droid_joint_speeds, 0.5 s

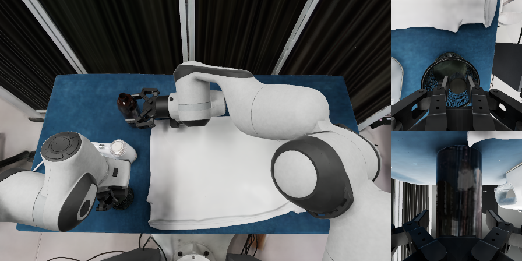R joints -4 57 40 -97 81 140 -11, 564 248 91, 0 97 -25, -100 0 0, 85. L joints -14 -23 18 -172 11 141 34, 273 249 104, -14 -1 -99, -99 -7 14, 26. Camera 191 -2 857, 37 2 -93, 6 -100 0

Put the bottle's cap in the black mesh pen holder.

[0.00, 0.00, 0.00, 0.00, 0.00, 0.00, 0.00, 0.00, 0.00, 0.03, 0.00, 0.00, -0.01, 0.03, 0.01, 1.00]
